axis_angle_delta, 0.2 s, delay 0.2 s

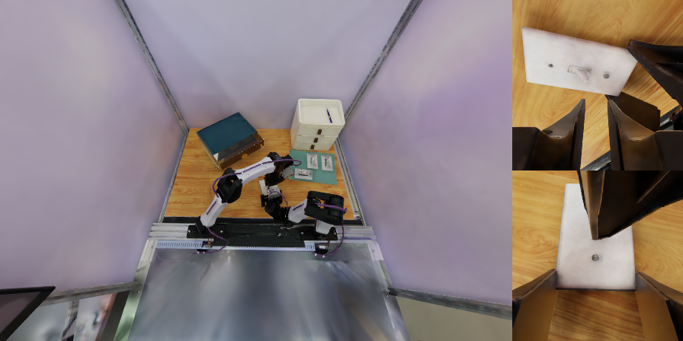R 214 -40 26, 91 26 -32, 28 -96 1, 70. L 250 -41 78, 2 -6 -100, -88 -47 1, 18. Camera -158 25 954, 50 1 -86, 2 -100 0

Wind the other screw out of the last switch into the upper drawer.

right position: 0.0 0.0 0.0; rotation: -0.22 -0.48 -0.85 0.1; gripper: 5.6
left position: -1.1 0.4 -2.2; rotation: 0.93 0.36 0.04 4.7; gripper: 1.8
